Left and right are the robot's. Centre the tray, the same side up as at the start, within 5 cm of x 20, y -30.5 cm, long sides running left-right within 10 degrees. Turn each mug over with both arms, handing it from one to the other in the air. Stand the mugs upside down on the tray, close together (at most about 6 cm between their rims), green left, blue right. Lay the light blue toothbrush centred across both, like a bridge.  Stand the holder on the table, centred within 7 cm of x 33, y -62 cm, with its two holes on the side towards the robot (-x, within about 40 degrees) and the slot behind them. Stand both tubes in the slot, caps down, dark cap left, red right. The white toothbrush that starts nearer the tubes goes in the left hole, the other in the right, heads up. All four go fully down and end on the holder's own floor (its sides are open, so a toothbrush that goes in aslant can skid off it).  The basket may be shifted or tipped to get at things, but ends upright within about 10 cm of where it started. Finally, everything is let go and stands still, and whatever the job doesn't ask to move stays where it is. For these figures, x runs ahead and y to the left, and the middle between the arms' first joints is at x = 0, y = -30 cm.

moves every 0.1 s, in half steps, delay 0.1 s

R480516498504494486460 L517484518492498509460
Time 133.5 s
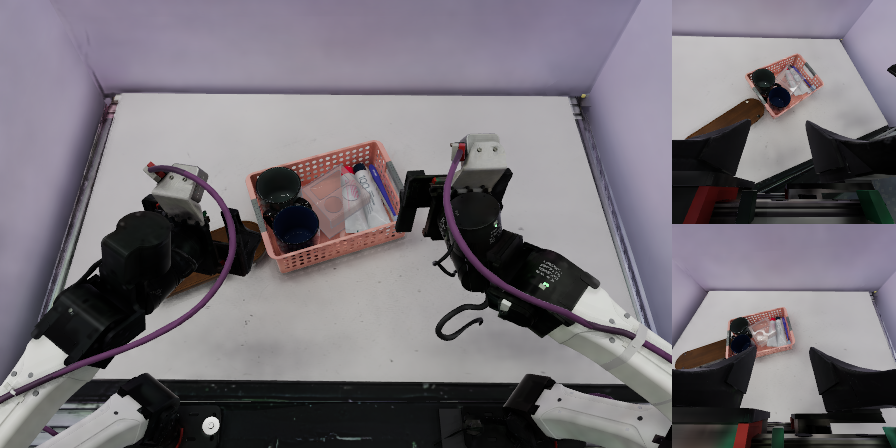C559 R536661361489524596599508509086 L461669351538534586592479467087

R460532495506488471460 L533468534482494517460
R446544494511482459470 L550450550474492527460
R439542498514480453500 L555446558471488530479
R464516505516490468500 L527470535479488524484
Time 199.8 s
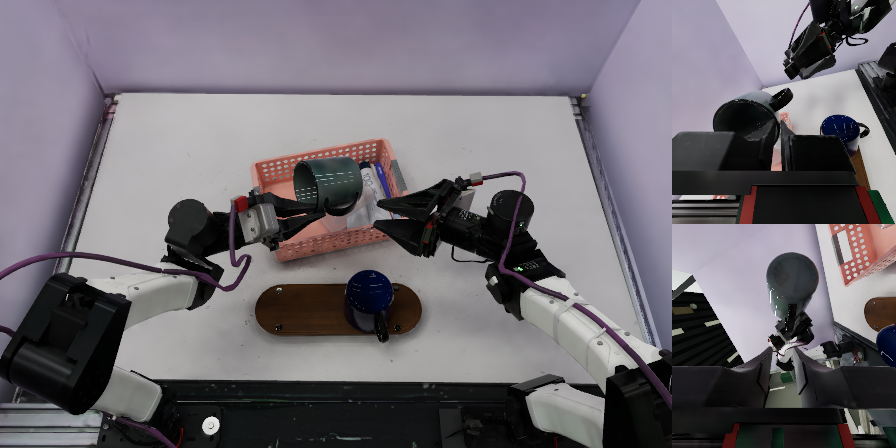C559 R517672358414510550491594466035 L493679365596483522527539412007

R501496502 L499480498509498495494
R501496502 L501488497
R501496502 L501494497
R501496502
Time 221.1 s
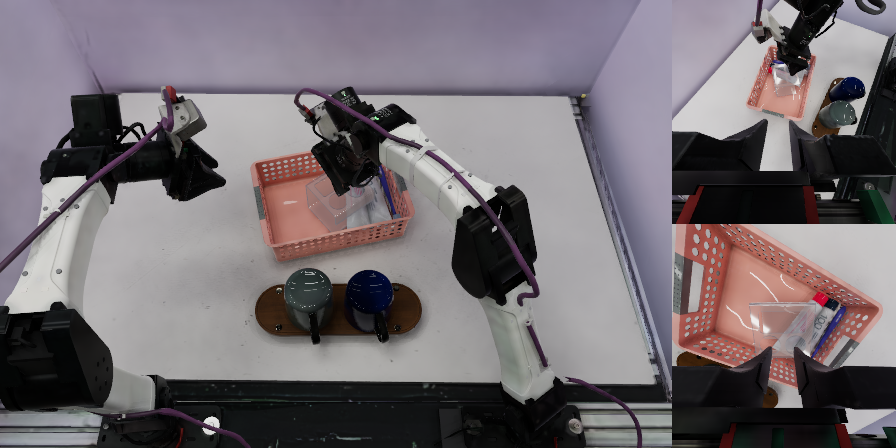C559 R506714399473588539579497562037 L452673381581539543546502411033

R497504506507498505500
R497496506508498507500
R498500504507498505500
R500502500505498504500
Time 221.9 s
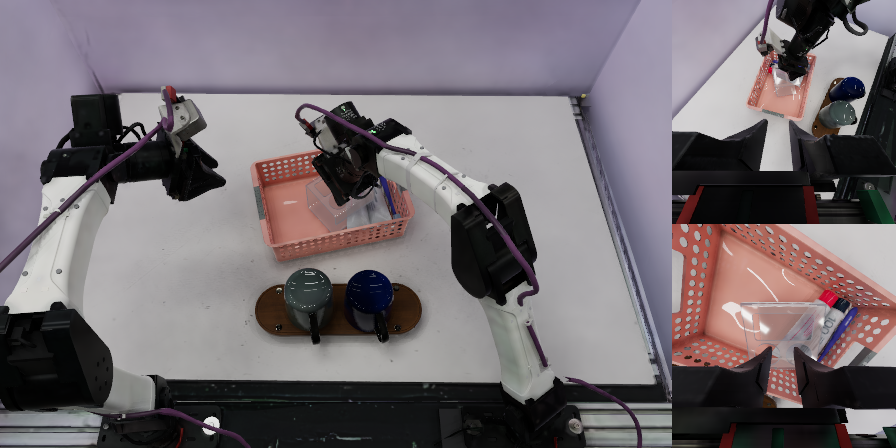C559 R505720399472588539578497562037 L452673381581539543546502411033

R499480503507500505500
R499480503506500503500
R501480502505500504500
R503482501505500504500
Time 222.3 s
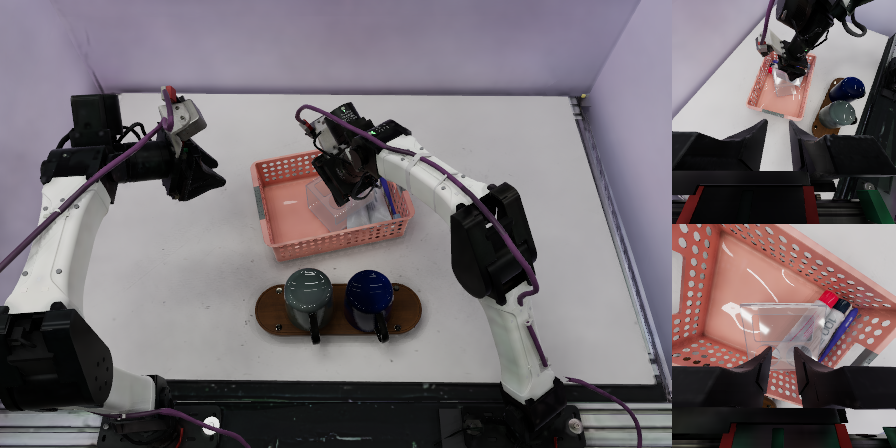C559 R505720400472587540578497562037 L452673381581539543546502411033

R503482501
R502482499
R501480502
R500484504
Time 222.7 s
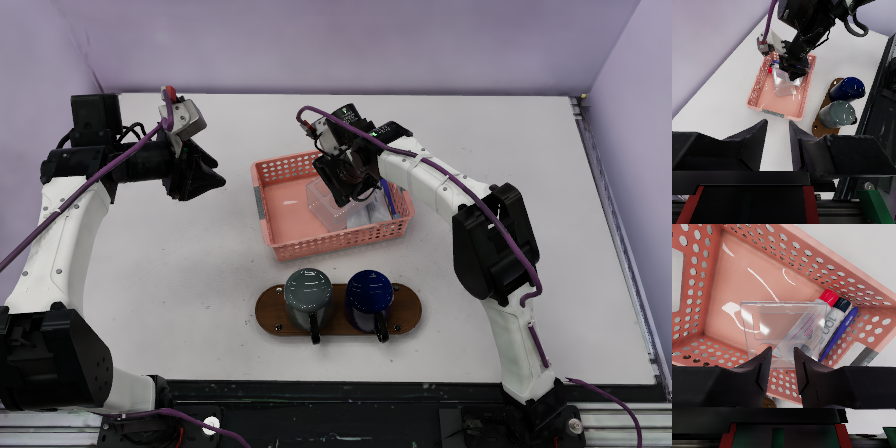C559 R505719399471586541578497562037 L452673381581539543546502411033

R501494502
R503504501
R503508501
R502506499
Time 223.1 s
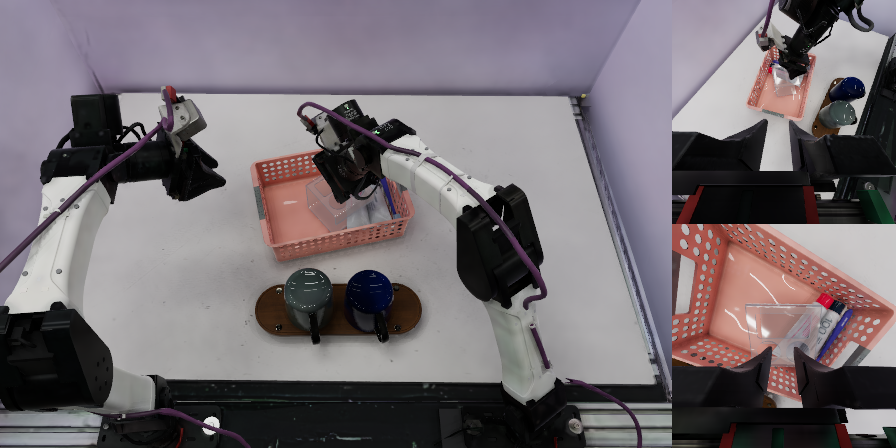C559 R505717400470586542578497562037 L452673381581539543546502411033

R502506499
R501506497
R501506497
R501506497
R501506497
R501506497
R502506499
R501506497
R501506497
R502506499
R501506497
R502506499499500498463
R502506499499500498463
R500506500499500498475
R502506499499500498488
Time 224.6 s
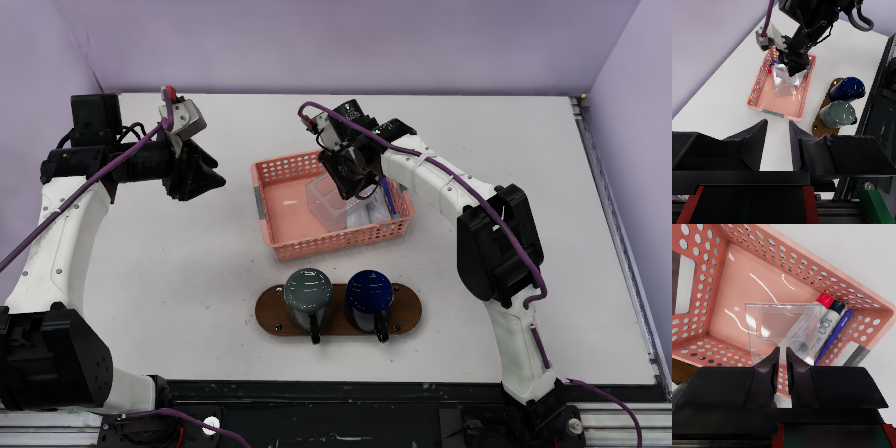C559 R505717400470586542578497562012 L452673381581539543546502411033

R502506499499500498488
R502504499499500498488
R502504499
R502504499
R500504500
R500504500
R500504500
R500504500
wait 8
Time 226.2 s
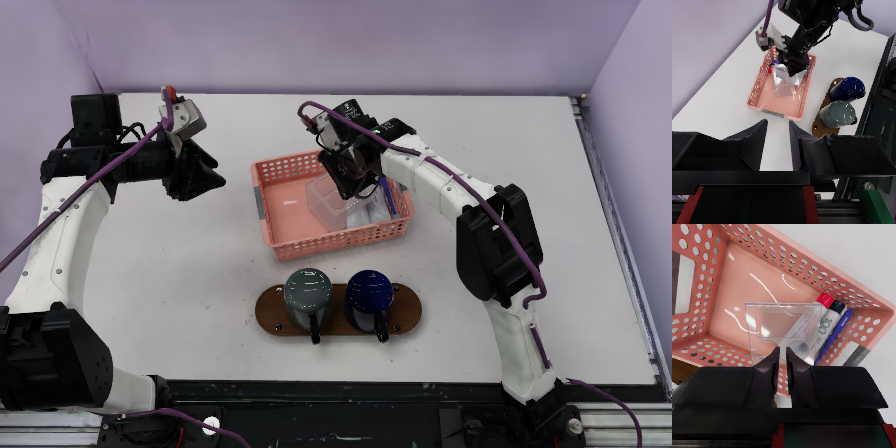C559 R505717400470586542578497562012 L452673381581539543546502411033

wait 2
R507494500497500515490
R515486503492500530490
R520480502489498545490
R523474503488500555490
R514470501487500558490
R507468500487502558490
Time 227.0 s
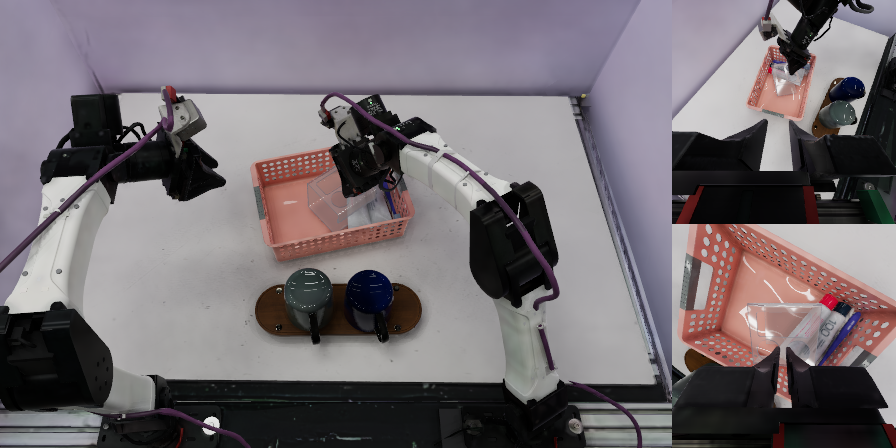C559 R508716400448578535574521563012 L452673381581539543546502411033

R485470495490502547490
R468470489493504539490
R457460486497504523490
R451450482501504513490
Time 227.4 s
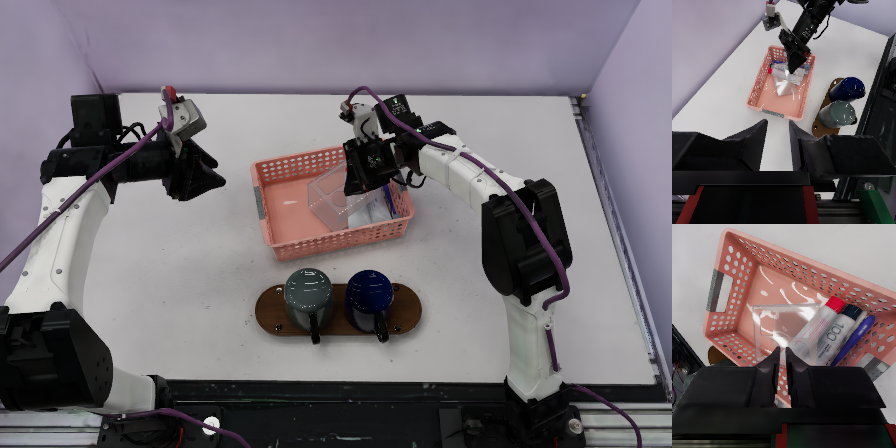C559 R506716400438572532571535561009 L452673381581539543546502411033

R467410487507504496491
R481372488511504482491
R495338491514502473491
R503358501518502483491
